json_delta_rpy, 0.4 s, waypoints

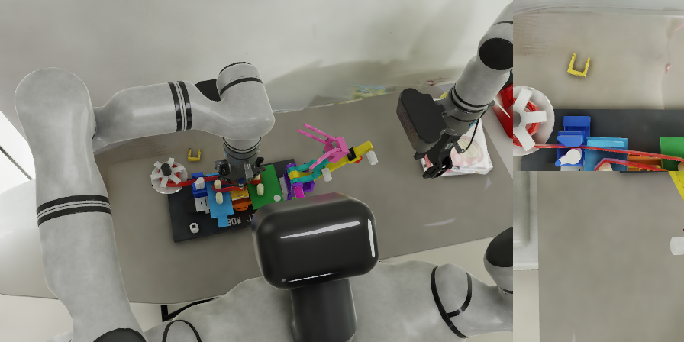R 281 -317 133, 0 -1 -100, 100 2 0, 36. L 329 37 116, 17 1 -98, 2 -100 0, 13. Camera -61 85 870, 47 -9 -88, -20 -98 0

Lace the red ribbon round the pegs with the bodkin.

{"right": {"position": {"x": -0.1, "y": 0.0, "z": 0.0}, "rotation": {"roll": -0.1, "pitch": 0.0, "yaw": 0.0}, "grip": 0.57}, "left": {"position": {"x": -1.8, "y": -35.3, "z": -0.3}, "rotation": {"roll": 0.0, "pitch": 0.2, "yaw": -0.3}, "grip": 0.00}}
